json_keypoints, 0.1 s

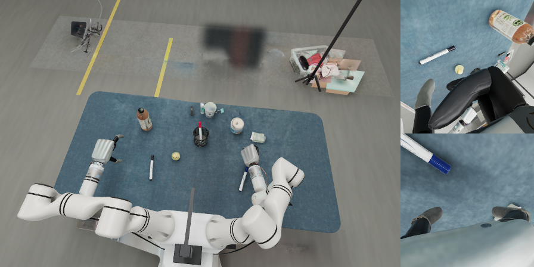R 418 -289 74, 26 -33 -91, 89 45 9, 71, tips 2 83 135, -6 146 144, -16 85 90, -29 92 71, -48 91 67. L 331 374 224, 43 -49 -75, 87 1 49, 103, tips 3 70 139, 11 162 138, 21 84 89, 45 91 98, 52 87 60. Camera -99 -32 1259, 47 3 -88, 10 -100 2
{"right": {"points": [386.1, -248.7, 182.2, 377.1, -309.4, 69.4, 458.2, -268.2, 77.7], "thumb": [2.2, 83.2, 134.6], "index": [-5.8, 146.0, 144.3], "middle": [-15.6, 84.9, 90.5], "ring": [-28.9, 92.2, 70.7], "little": [-47.9, 90.7, 66.5]}, "left": {"points": [279.1, 433.4, 314.2, 384.3, 374.5, 254.0, 277.4, 373.6, 193.4], "thumb": [2.6, 70.1, 139.0], "index": [11.1, 162.0, 137.7], "middle": [21.4, 84.2, 88.6], "ring": [45.4, 90.7, 98.0], "little": [52.1, 87.3, 60.4]}}

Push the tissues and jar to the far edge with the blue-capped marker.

{"right": {"points": [356.9, -238.2, 177.5, 352.3, -307.0, 67.6, 436.2, -256.4, 76.5], "thumb": [2.2, 83.6, 134.3], "index": [-5.9, 145.5, 144.3]}, "left": {"points": [279.1, 433.4, 314.2, 384.4, 374.5, 254.0, 277.4, 373.6, 193.4], "index": [11.0, 162.1, 137.6]}}
